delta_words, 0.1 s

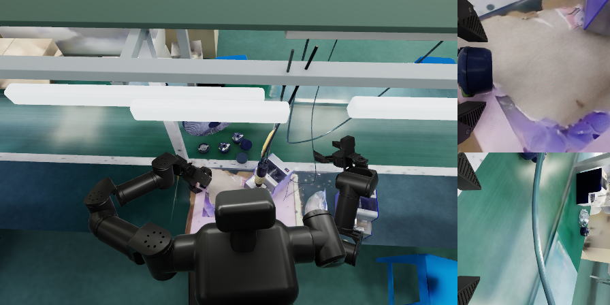R 440 1047 654, -35 57 74, 90 -2 44, 108. L -135 1177 524, 31 94 16, -54 31 -78, 81. Camera 1204, -1 86 51, 100 1 0

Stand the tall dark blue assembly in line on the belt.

L left 5 away 3 tipnear 3 cw 4 tipright 7 open 1
